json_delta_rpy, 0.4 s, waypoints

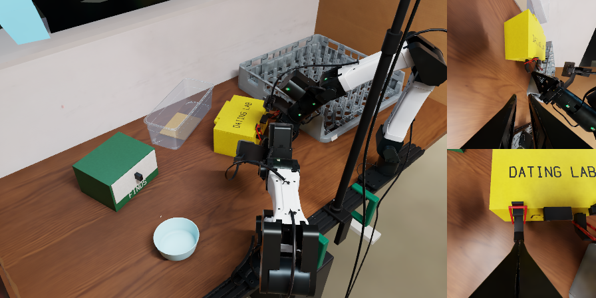R 292 -44 109, 50 28 -82, 50 -87 1, 0. L 195 83 157, 67 -52 -52, 28 -47 84, 17. Camera -356 698 881, 58 -48 -66, -63 -77 0

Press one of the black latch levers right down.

{"right": {"position": {"x": 2.0, "y": 1.4, "z": 5.6}, "rotation": {"roll": 0.8, "pitch": -1.1, "yaw": 0.1}}, "left": {"position": {"x": 0.1, "y": 0.1, "z": 0.0}, "rotation": {"roll": -0.1, "pitch": 0.0, "yaw": 0.1}}}
